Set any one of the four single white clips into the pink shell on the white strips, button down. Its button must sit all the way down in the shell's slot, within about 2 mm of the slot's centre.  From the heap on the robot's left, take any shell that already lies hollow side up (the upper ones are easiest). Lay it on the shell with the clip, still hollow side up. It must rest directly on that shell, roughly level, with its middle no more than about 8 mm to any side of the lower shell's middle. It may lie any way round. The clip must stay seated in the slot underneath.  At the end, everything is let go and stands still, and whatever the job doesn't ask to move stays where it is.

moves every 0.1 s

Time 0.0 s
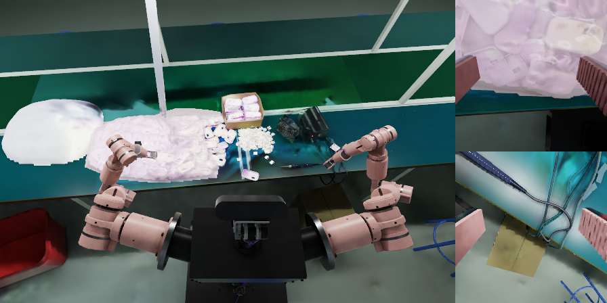C561 R620777388501595530577480561081e649747341 L400776391502595530600497502081e376751342

R494502501499500500460 L505500504500501500479
R490505501498500500460 L507500508501501500480
R475508503496501500460 L519501516502503500485
R463512505494501500476e481491518 L529501523502504501500e500489514
R449515508492501500491e471490522 L540501530503506501500e505486519
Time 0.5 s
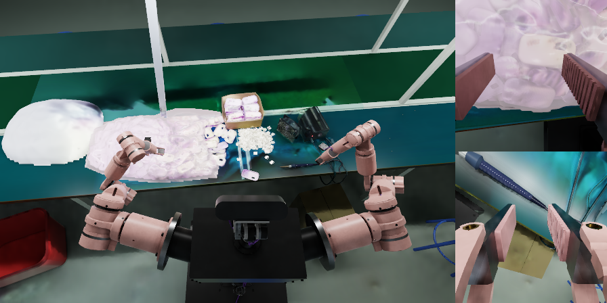C561 R606781391500597524578485561030e641746346 L412777399505594532600496495060e378748347

R444518509491501499500 L544502536504508501500
R438518509491500500500 L549502539505509501500
R437518508491501501500 L550502539505509501500
R437518508492501501500 L551502539504508500500
R438519508492500500500 L550503539504508500500
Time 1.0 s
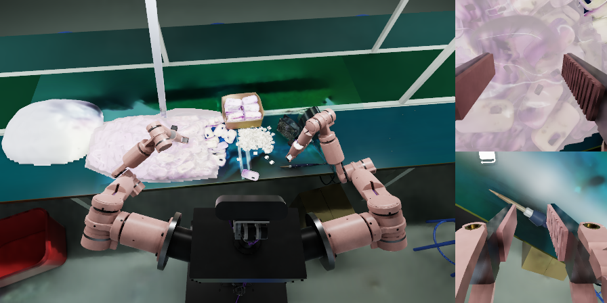C561 R574790397499600509579495561029e615743355 L440779418511592538598497478060e390742357

R445517507492500500500 L550505539504507500500
R452514506493501500500 L549507539504506500500
R469519503496501499500 L549508538503507500500
R483523500 L549508539503507500500
R495520499 L549507539504506500500
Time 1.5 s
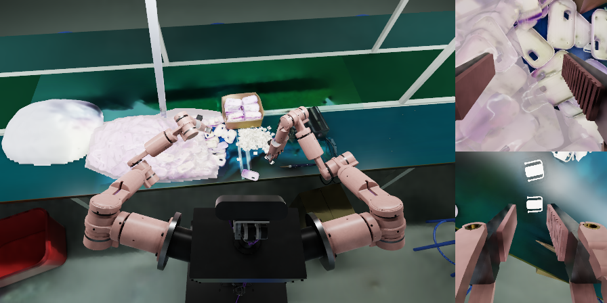C561 R555799400499600502580500560029e598738356 L469784439518589543593498464060e408734364

R501514499 L547508538503506500500
R503508499 L541509532503505500500
R503504499 L535508528503504499500
R503502499 L520517517
R503502499 L507523509
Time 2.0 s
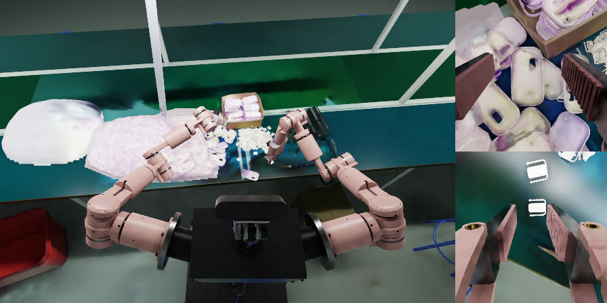C561 R554801400499600502580500560029e597739355 L487791452523586545590499457060e424724366

R503502499 L499521504
R503502499 L496513501
R502502500 L496506501
L496502501
L496500502
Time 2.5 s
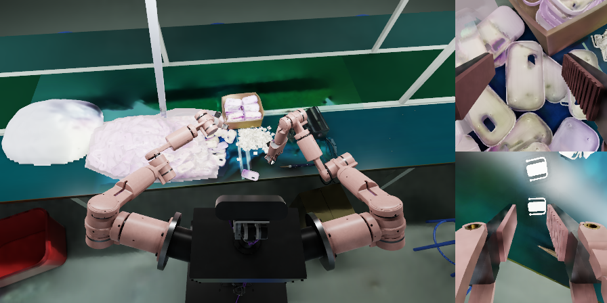C561 R555801399500600501580500560029e598739355 L488795452523586545590499457060e426725365

L496500502
L496500502
L496501501
L497500501
L498500501
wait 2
R504504501499498500500 L498508499498498501500
R508509501499496500500 L496515499497496502500
R507513501 L498517499498497501500
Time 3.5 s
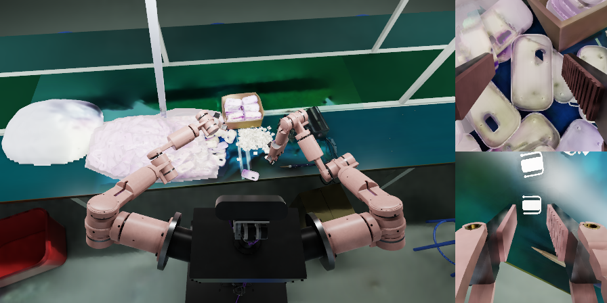C561 R557804400500600501578500563029e599740355 L486800452519588544592500460060e429723365

R504515500 L499519500
R501510500 L499516499
R500506500 L499510499
R500503500 L500505500
Le504497500
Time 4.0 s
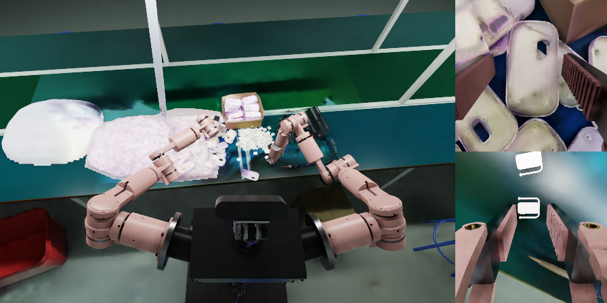C561 R557808400500600500578500563029e599741354 L486805452519588543592499461060e431723364

hold
hold
hold
R500501500500500501495 L501500499500499500495
R500501500500500500495 L502499499500499500495
R501501500500500500493 L502500499500500500493
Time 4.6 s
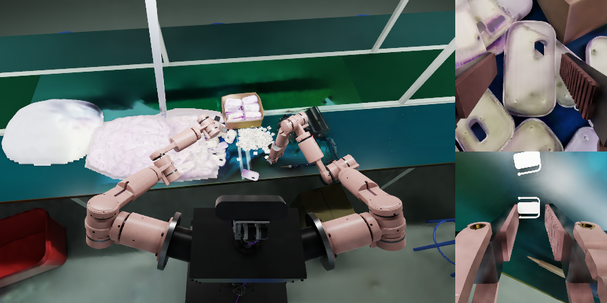C561 R558808400500600500578500563025e600741354 L486805452519588543592499461057e431723364

R500500500500500500493 L501500500500500500493
R500500500500500500493 L500500500499500500493
R500500500500499500493 L500500500500500500493
R500500499500499500493 L501499500500500500493
R499500499500500500494 L500501499500500500493
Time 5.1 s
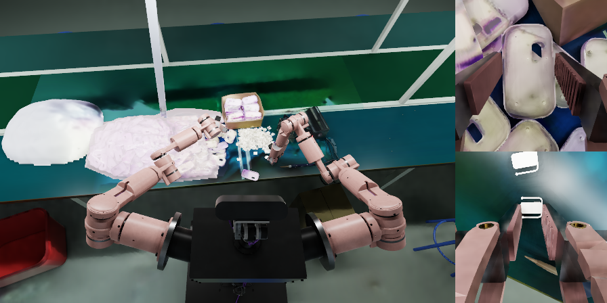C561 R558808400500600501577500563019e600741354 L487805452519588543592499461048e432723364

R499500500500500500495 L499500500500500500494
R500501500500500500495 L499501500500500500495
R500501500500500500507 L500500501500500500495
L501500500500500500507
hold
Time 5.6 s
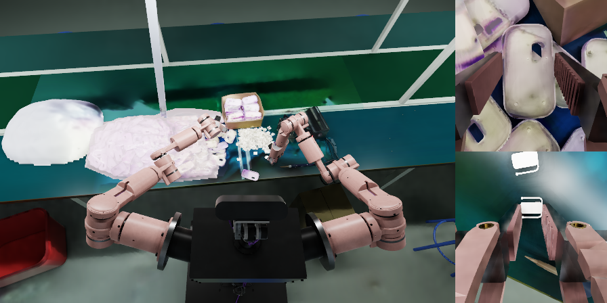C561 R558808400500600501577499563019e600741354 L487805452519588543592500461047e432723364

hold
hold
hold
R500493499500495500500 L499496499
R499486499500490500500 L498492497
R494482496500475500500 L495487492
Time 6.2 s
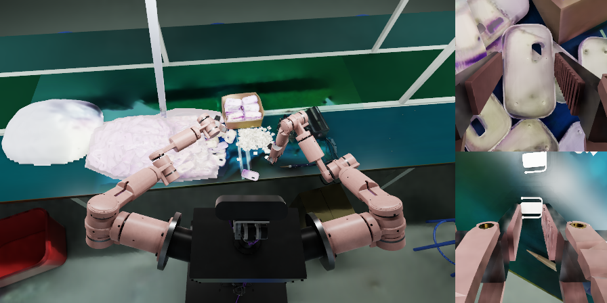C561 R557805399500600500567500574019e600740355 L486802451519588543592499461047e429725364

R489480492500462500500 L494483487
R482483487500453500500 L495483481500503500500
R477487483500447500500 L497484476500506500500
R476491481500446500500 L504490474500518500500
R476492481500446500500 L511496474500530500500
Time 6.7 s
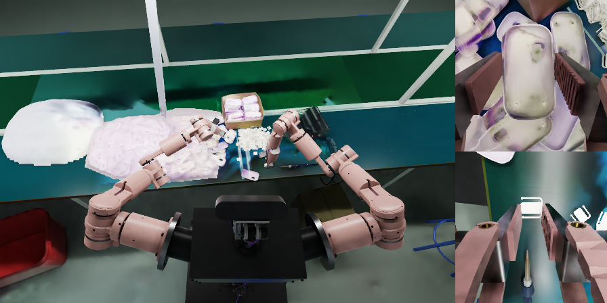C561 R547798391500600500479500598019e598734358 L486795439527588539582500443047e418733364

R476495481500446500500 L512498475500533500500
R475498481500446500500 L513499475500533500500
R476499482500450500500 L514498475500533500500
R478500483500454500500 L514497475499533500500
R484508488500468500500 L513497477499530499500
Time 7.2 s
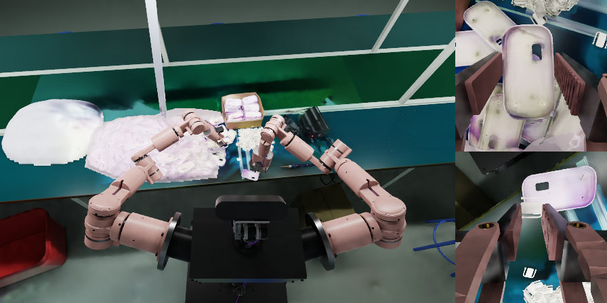C561 R534797382500600500409500541019e593729359 L494794424545588514531500405047e412729367

R488514493500482500500 L513497480500527499500
R493514496500492500500 L510498484500521500500
R496512499 L509497487500517500500
R499507500 L506498491500511500500
R500502499 L504498495500506500500
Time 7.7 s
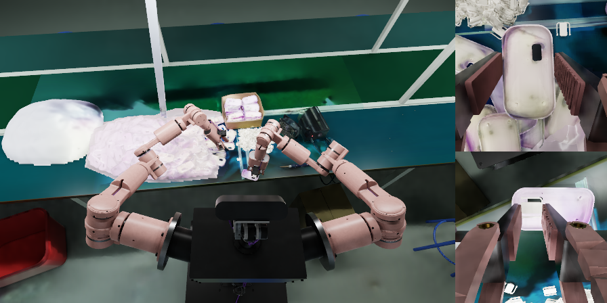C561 R531803380500600500405500531019e591730357 L498794417547588499499500400047e416723369

L502499498500503500500
hold
hold
hold
R499504500
R497507501
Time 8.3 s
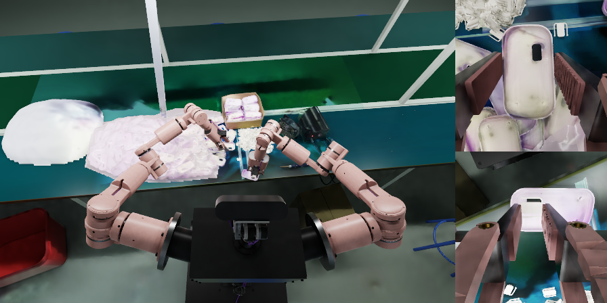C561 R531804380499600500405499531019e590731357 L498794417547588499498500400047e417722369

R497509500
R498509500
R499507500
R499505500
R499502500
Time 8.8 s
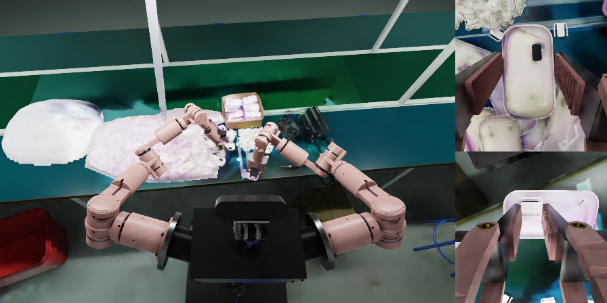C561 R530807381499600500405500531019e589732356 L498794417547588499498500400047e417722369

hold
hold
hold
R500500500500500500514
R500500500500500500506
hold
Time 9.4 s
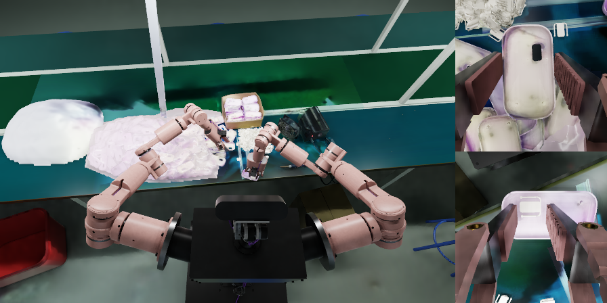C561 R530807380499600500405499531027e589732356 L498794417547588499498500400047e417722369

hold
hold
hold
R500493500
R500487500
R507474501 L503501495500502500500
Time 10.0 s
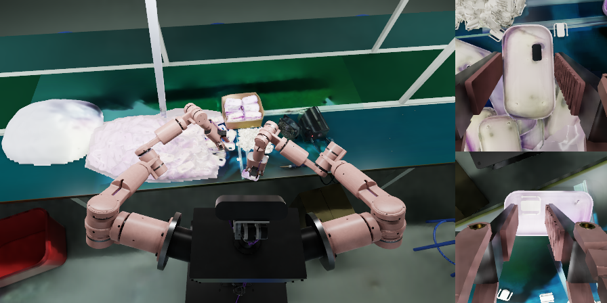C561 R531804380500600500405500530026e591731357 L498794417547588498497500400047e417722369

R515464500 L505501491500504500500
R537472502 L511502481500507500500
R556483502 L516503472500510500500
R560489502 L522504463499514500500
R556489502 L526504457499517500500
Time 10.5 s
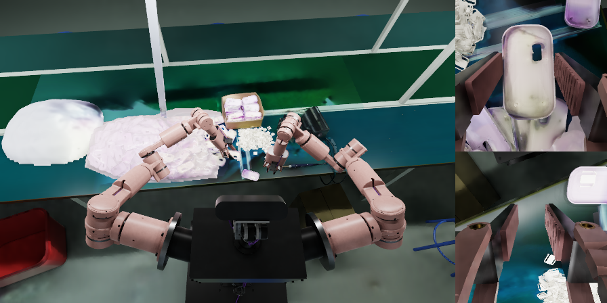C561 R553792380500600500404500530026e609731361 L506795403546588489478499402047e421724367

R546492502 L525505459500515500500
R537494501 L522508464500513500500
R524496500 L517510472500507500500
R515498501 L513511478
R507499500 L508509485
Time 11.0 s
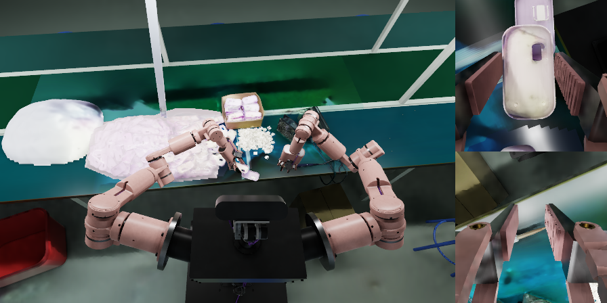C561 R567789380500600500405500531026e623731361 L515799387544588483464499407047e426728364

R502499500 L505506491
L502503497
hold
hold
hold
L506500497
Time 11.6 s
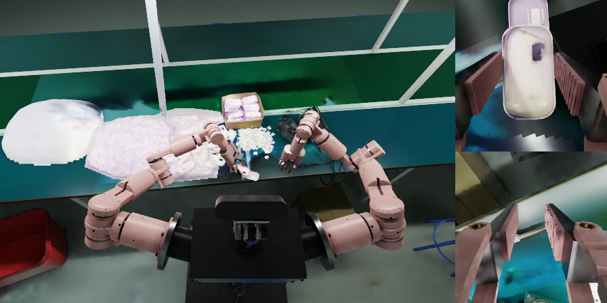C561 R568789380500600500405500531026e623731361 L517800385544588482464499407047e428729363

L513501495
L524503491
L531503489
L523506491500499500500
L513509495
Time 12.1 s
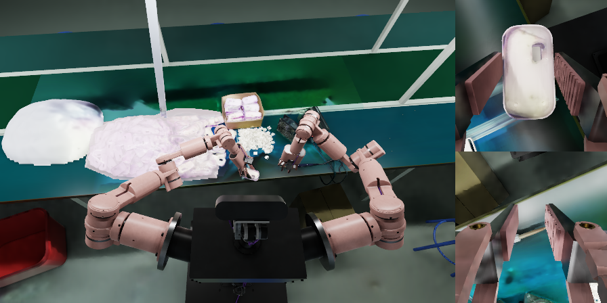C561 R568789380500600500405500531026e623731361 L528802381544588483465499406047e437727360

L506509498
L502507499
L500504499
hold
hold
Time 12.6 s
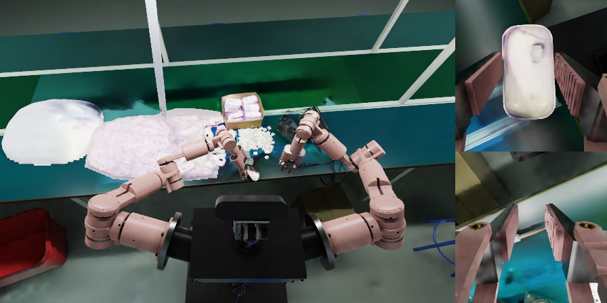C561 R568789380500600500405500531026e623731361 L528805381544588483466499406047e438727359

hold
hold
L500499500500500500516
L500499500499500500516
L500493500500500500512
L500486501
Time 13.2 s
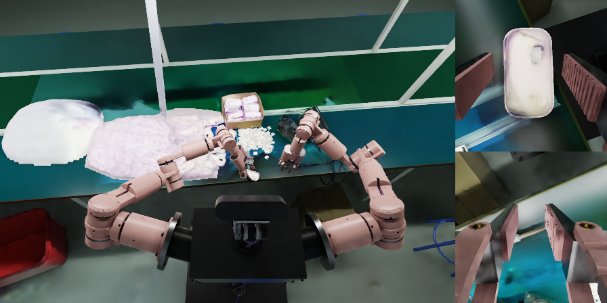C561 R568789380500600500405500531026e623731361 L529803381544588483465499406061e437727360

L494473500
L487462500
L479466502
L473475502
L479485501
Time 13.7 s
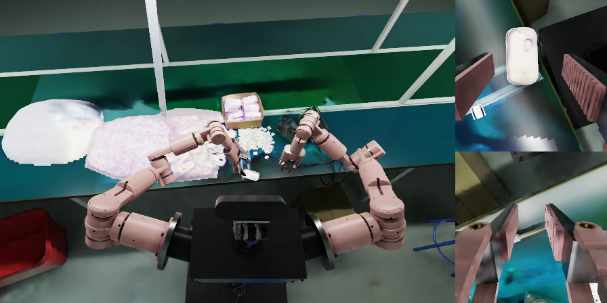C561 R568789380500600500405500531026e623731361 L520788381544588483465500406061e428726364

L487491501
L495495501
hold
hold
hold
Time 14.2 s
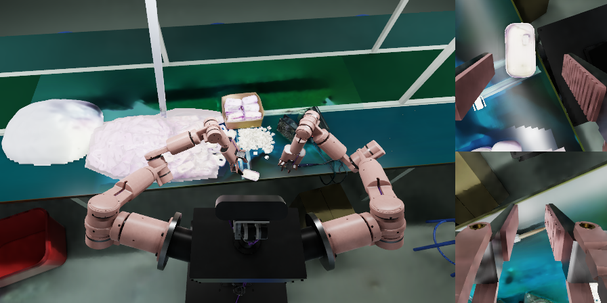C561 R568789380500600500405500531026e623731361 L517786381544588483465500406061e425726365

hold
hold
hold
hold
hold
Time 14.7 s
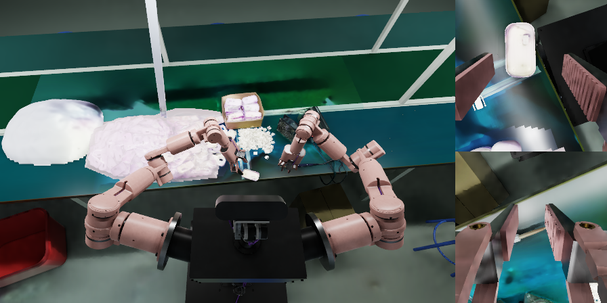C561 R568789380500600500405500531026e623731361 L517786381544588483465499406061e425726365

hold
hold
hold
hold
hold
